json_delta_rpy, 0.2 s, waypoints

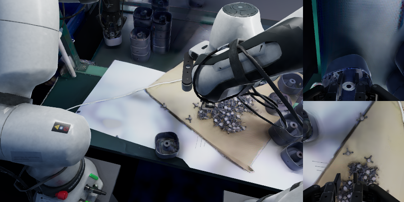R 312 -75 111, 1 2 -100, 100 9 1, 28. L 635 370 52, -32 -1 -95, 14 -99 -3, 25. Camera -121 -2 725, 54 13 -83, 23 -97 0

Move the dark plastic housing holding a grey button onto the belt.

{"right": {"position": {"x": 5.0, "y": 21.5, "z": -32.6}, "rotation": {"roll": -1.0, "pitch": 0.6, "yaw": 5.9}}, "left": {"position": {"x": 9.1, "y": -9.6, "z": -26.4}, "rotation": {"roll": -2.0, "pitch": -0.3, "yaw": 0.0}, "grip": 0.00}}
